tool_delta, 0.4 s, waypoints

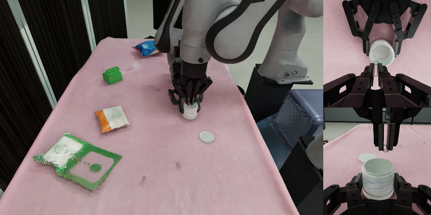R 103 482 579, 13 29 -95, -99 1 -13, 47. L 96 419 550, 0 100 2, 99 0 16, 7. Camera 507, 0 64 77, 100 0 0

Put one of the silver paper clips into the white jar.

R500500500500500500460 L515511498500498499493
